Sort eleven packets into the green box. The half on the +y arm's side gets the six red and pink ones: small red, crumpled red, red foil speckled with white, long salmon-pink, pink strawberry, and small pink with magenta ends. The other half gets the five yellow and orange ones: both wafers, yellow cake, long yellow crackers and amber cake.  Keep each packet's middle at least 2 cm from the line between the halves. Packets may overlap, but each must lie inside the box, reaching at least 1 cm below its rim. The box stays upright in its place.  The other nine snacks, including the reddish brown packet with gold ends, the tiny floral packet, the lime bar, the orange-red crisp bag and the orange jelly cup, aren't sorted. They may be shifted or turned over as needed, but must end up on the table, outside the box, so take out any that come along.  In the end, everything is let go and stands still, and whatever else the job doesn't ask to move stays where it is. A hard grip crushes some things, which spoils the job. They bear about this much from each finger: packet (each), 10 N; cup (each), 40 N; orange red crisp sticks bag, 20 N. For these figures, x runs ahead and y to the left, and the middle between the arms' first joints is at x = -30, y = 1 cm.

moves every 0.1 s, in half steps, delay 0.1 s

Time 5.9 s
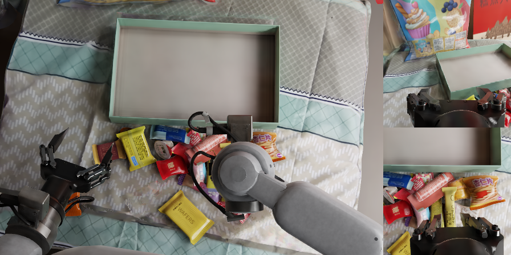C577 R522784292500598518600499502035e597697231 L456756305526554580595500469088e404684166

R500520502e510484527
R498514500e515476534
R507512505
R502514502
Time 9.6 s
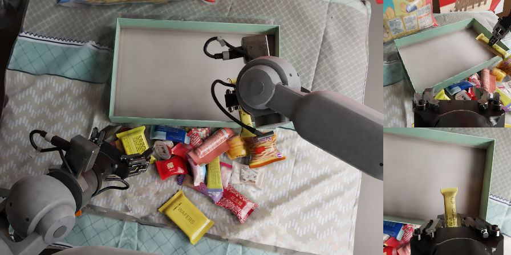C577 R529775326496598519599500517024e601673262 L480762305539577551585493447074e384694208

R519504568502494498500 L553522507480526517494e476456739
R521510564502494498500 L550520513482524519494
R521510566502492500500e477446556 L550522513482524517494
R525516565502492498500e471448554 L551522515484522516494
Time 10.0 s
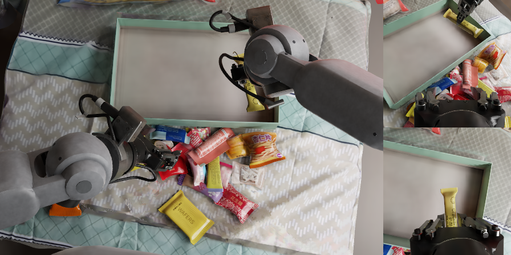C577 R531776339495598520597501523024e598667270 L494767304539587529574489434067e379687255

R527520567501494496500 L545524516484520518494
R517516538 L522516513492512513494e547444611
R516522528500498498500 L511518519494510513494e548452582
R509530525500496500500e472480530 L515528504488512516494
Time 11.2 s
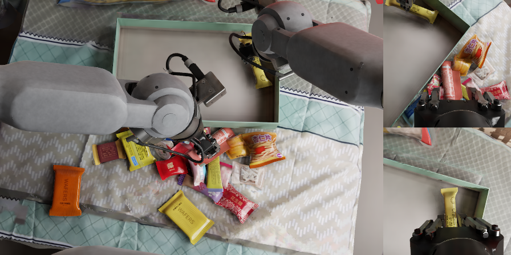C577 R536788354495598521596499529024e584656285 L512776305527596502558485420049e409667301

R497520496e478488517 L493518509497502506500e532472524
R499524490e476486517 L495514505497502506500e536460529
R506508499 L486510512501500506500
R505498505 L485508510
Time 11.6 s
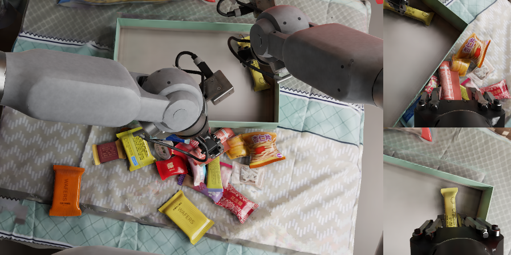C577 R536791354495598521596499529024e581655287 L514778305525597499556485419049e415663305

L485506506
L487504506
L487504506
L487504506
L488504504
L494502503
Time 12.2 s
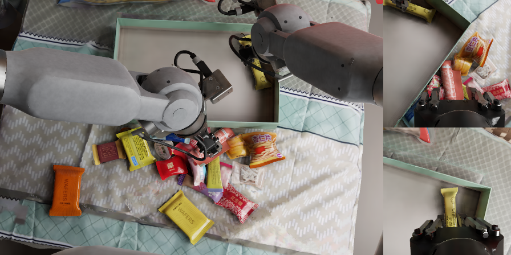C577 R536791354495598521596499529024e581655287 L512778305524597499557485419049e415662305

hold
hold
hold
R500500500500500500514 L508520501500496500500
R500500500500500500512 L518540502500492500500
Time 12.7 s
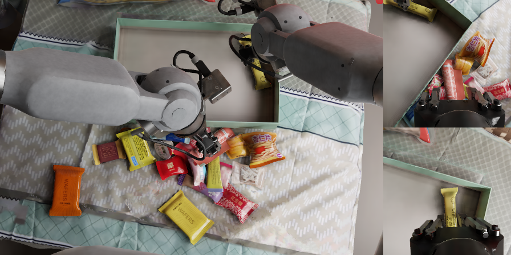C577 R536791354495598521596499529025e581655287 L512779306523597500558486420049e416662306

R500496500500500500508 L519550493e546508510
R502492498e493476511 L513550492e548498514
R503466494e505456509 L504538501
R505448491 L504526501
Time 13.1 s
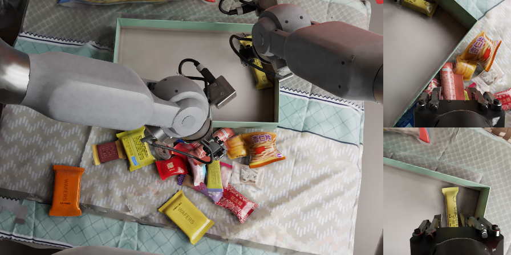C577 R536789354495598521596499528034e581652288 L515788306524597500560485421049e422664307

R501452492 L506518497e528490510
R498464488 L505512493498500500495e528480512
R497468490e503460506 L500502500500502502495
R499472494e497458508 L500500502500502500495
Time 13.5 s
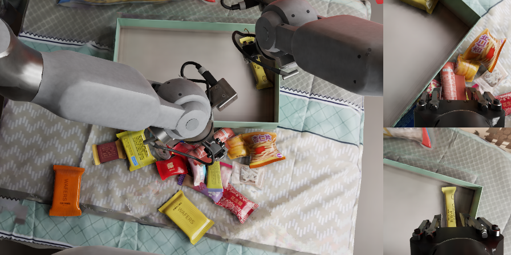C577 R537780352495598521596499528034e584645288 L516791306523597500560485422046e426662308

R501478496 L502500498500502500495
R499484494 L502500498500500500495e517482510
R501486494 L502500498500500500495e519478509
R503486495e493472505 L500500500500502500495
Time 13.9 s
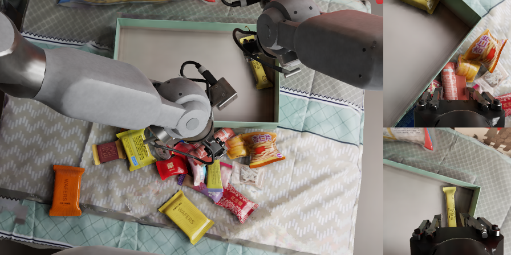C577 R537776352495598521596499529034e584639289 L516791306523597500560485422042e428661309

R501486496e489468508 L502500500500500500495
R502484498 L502500500500500500508
R499492496
hold
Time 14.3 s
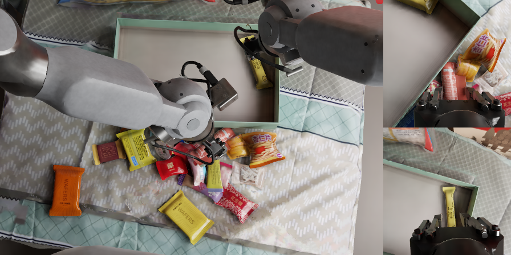C577 R537773351495598521596499529034e583635289 L516791306523597500560486421042e429660309

hold
hold
hold
hold
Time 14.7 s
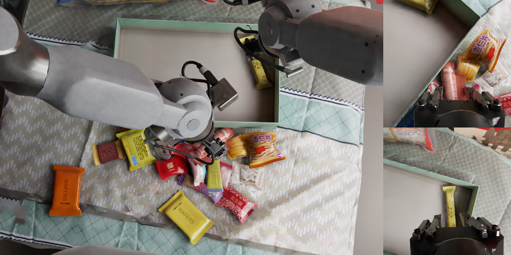C577 R537773351495598521596499529034e584634289 L516791306523597500560486421042e429659310

hold
L492494489
L487490480
L487464482
Re485484508 L493438491
Re483482510 L502448500
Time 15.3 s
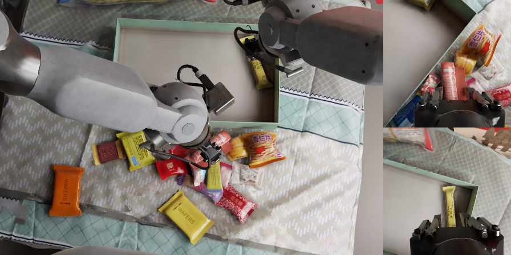C577 R537773351495598521596499529034e584634289 L514787303522597499560486421042e427656310

R506498487500498500532 L502448502502506500500
R514500470500500502532 L496436503502512502500e500436512
R518500467500500500521 L499432510504512499500e504428514
R516500457500498500506 L491436519506514501500
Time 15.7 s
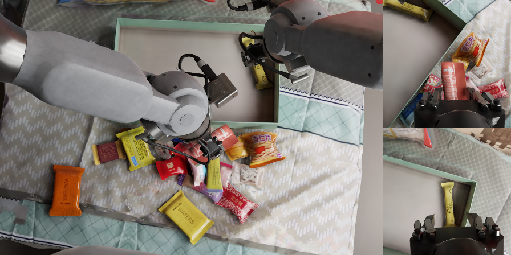C577 R539773347495598521596499529063e585632288 L514775304522597500556487419042e425647312

R517500449 L481438521505516503500
R516504453e513482492 L485452524504510501500
R507502449 L482472533504508499500e508440503
R508498440 L475484540504512501500e514436502
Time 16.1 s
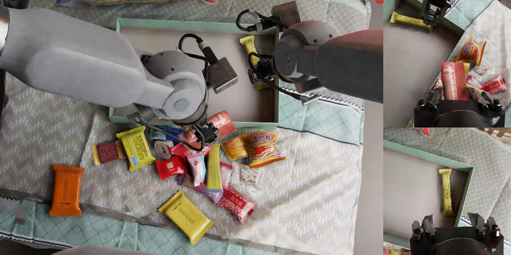C577 R542773339494597522596499529065e590629285 L511765308522598500549489414042e423636313

R504502427 L463490557507514505500
R494502426 L465498557505512503500
R478502428500498502500e522506483 L465500557504510501500e508462499
R470502431e518512487 L463500557506510501500e516456498
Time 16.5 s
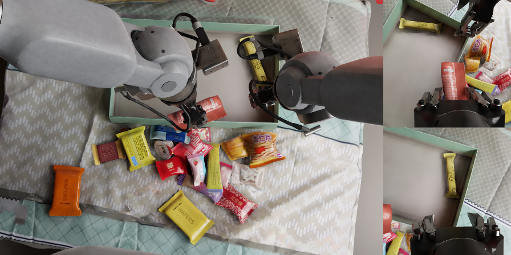C577 R542772327495597523595498530065e594628283 L506763317521598500540492409042e425627313

R452508432 L462498560508512503500
R445510435 L463500557505512503500
R440508444496498503500 L467500557504510501500
R436508448 L466500559506510501500e510476499
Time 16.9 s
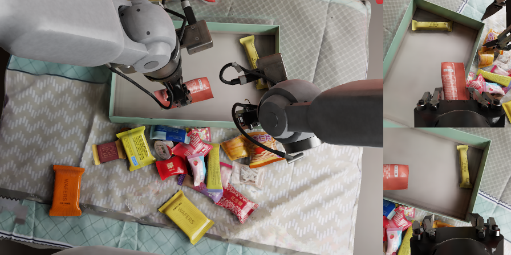C577 R534772317494597524595498530065e595630282 L499763328520598502531495405042e426621313

R433510455498498500500e476532517 L465500555504510501500e514476498
R434510461e474538518 L464500559506512503500
R432510461 L464502559506512501500
R431508467 L465504555504512501500
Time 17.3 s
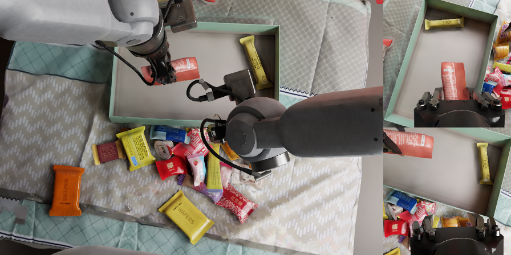C577 R521772311494597525595498531065e590636285 L493763339520598503523499403042e428618312

R431510467498498502500 L465506555506510501500
R433510467e464536517 L467510555506510499500
R437510464e465542513 L468520549504510499500
R433510465 L467528551504510501500
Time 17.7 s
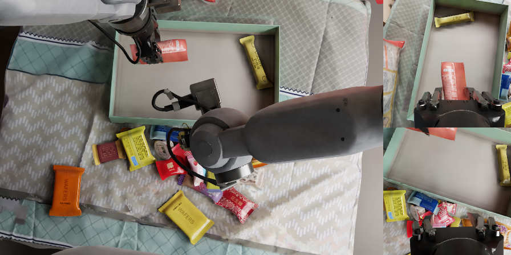C577 R507771308493596526595498532065e582641290 L487764349521598505514502401042e428619312

R433510469498498500500 L470536545504512501500
R433510471 L473542540504512501500e488550504
R435512470e466556503 L476550530504510501500e486558502
R435512470e471564496 L485552524504508497500
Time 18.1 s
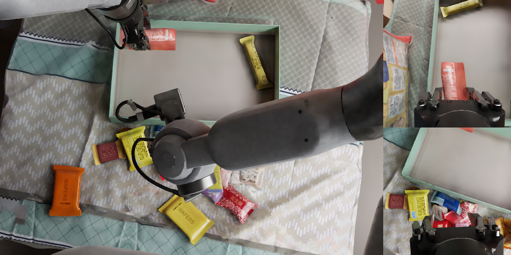C577 R493771304493596526594498533065e573648293 L481772358520598506504506400042e428626313

R462514473 L494532513502506498500
R464514477 L493532507502504500500
R465518481498498500500 L497536506502506500500
R456516476e481550491 L492540501500506502500e494544497
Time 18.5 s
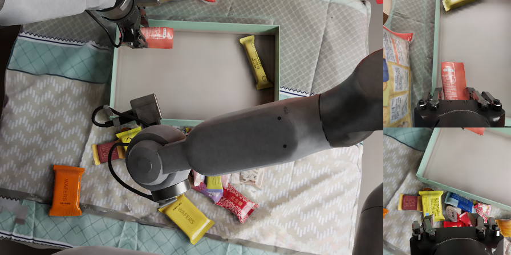C577 R484772302492596526594498533065e569656292 L479779362522597507500508400042e428633314

R477514483e498552482 L494526501e487532496
R483522480 L502520502
R486526486 L500520502
R486524486 L500520498
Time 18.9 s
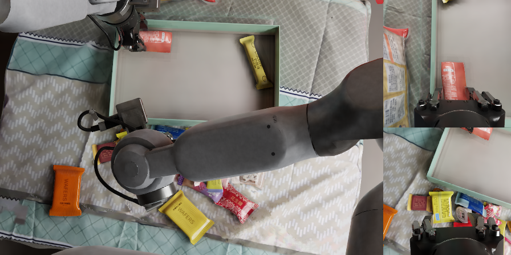C577 R479773301492596526594499533065e567663290 L478784362521597507498508400042e428640313

R488522486e496538484 L501518496
R488522484e499544480 L502516498e491522495
R489524479 L502516500e489522495
R488520486 L502514500
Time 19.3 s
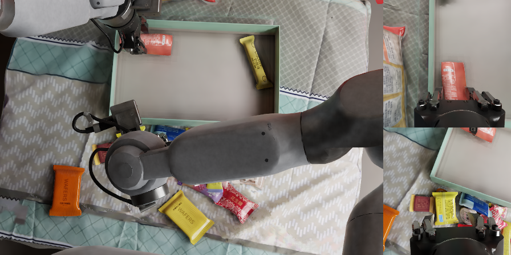C577 R476776301492596526594499533065e566669288 L479787362521597507497508400042e428643313

R488518486 L498512500
R492514483e498524488 L498506498
R496512482e502522488 L502504498
R497512480
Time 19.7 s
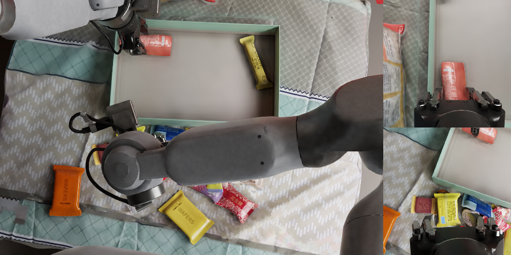C577 R475777302492596526594499534065e565672287 L478789362521597507498508400042e427645313

R496510484
R498510484 L502500498
R499506490 L502500498
R499504492 L502502498
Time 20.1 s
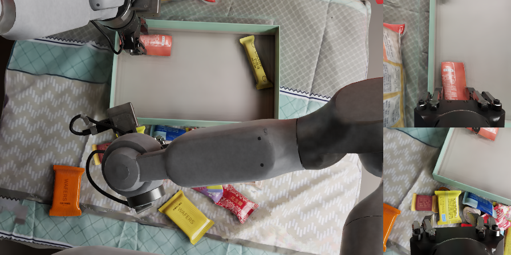C577 R475778300492596525594499534065e565672286 L478789362521597507498508400042e427645313

R497502494
R499502496
hold
hold
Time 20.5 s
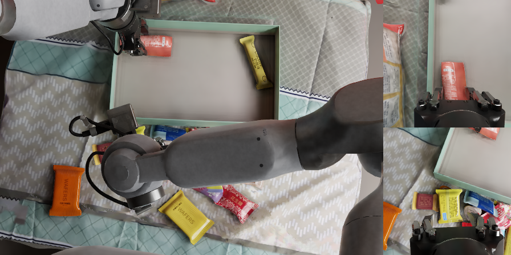C577 R475778300492596525594499534065e565673286 L478789362521597507498508400042e427645313

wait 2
R497520506500498500500 L500500500500500500515
R492540515500496500500 L500500500500500500515
R496550517e491540479 L500496500500500500511
R498550516e494548473 L498492498
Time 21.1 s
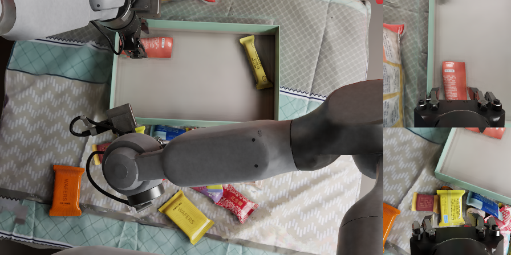C577 R474784301491596525593500536065e564675286 L478789362521597507498508400055e427645313

R499540508 L494468497
R499524510 L488452500e461466497
R495512509 L488452504e463470495
R498506502502500500495e504524481 L496462499
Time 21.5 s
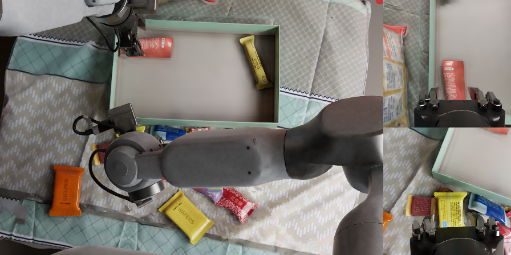C577 R473791303491597525594499535065e563681282 L477783361521598507497508400056e423641312

R498502500502500500495e507526479 L495470497
R499502496498500500495 L494474499
R498498502500500500495 L494478499
R501498504500500500495 L494482499
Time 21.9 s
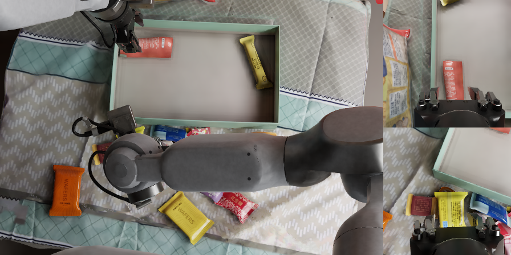C577 R473791303491596525593499535061e563684280 L476778361522597507498508400056e420636312

R501498504500500500495e506514487 L494484499
R501498504500500500495e508518483 L492486499
R500502498500500500495 L492486499
R500500500500500500495 L492488499
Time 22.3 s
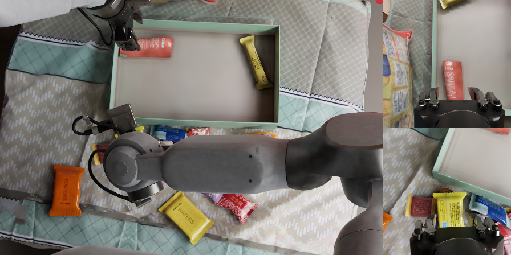C577 R473791303491596525594499535056e564686278 L476774361522597507498508400056e418634312

R500500502500500500495 L494494499
R500500502500500500508 L494498501
L494500501
L494500501
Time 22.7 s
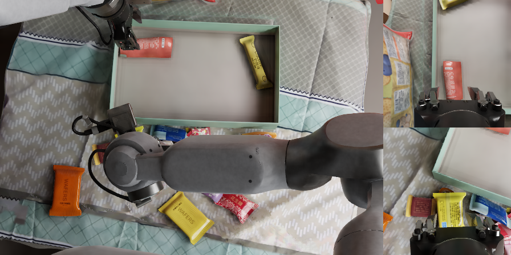C577 R473791303491596525594499535056e564686278 L476773361522597507497508400056e418633312

L494500501
L494500501
L496500501
hold
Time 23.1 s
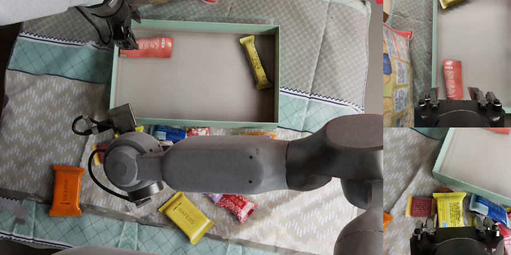C577 R473791303491596525594499535056e564686278 L475773361522597507498508400056e418633312

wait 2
R500478500
R500456500
R495434505 L489500491500498500495
R496420513502502502500e519486504 L479500483500498500495
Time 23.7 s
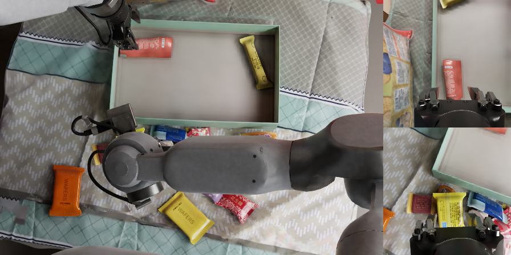C577 R474787302492597524594499535056e566685278 L475773360522597507498508400056e417633311

R498422512e517488504 L475500477498498500495
R500428512503504504500 L474500473
R509428523502506502500 L470500472500498498500
R510424531502508502500 L470500470498496498500
